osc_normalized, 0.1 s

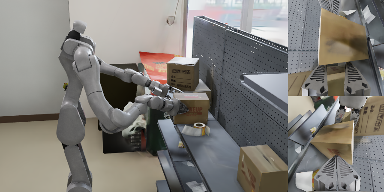R 461 57 114, 75 52 -41, 33 23 91, 0. L 479 226 107, 85 -33 -41, -41 8 -91, 79. Base. Camera -41 -1731 875, 13 93 -34, 99 -13 0

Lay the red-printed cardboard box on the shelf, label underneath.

[0.015, 0.023, -0.002, -0.005, -0.001, -0.011, 1.00, 0.001, -0.019, 0.009, 0.008, -0.005, 0.016, -0.34, 0.000, 0.000, 0.000]
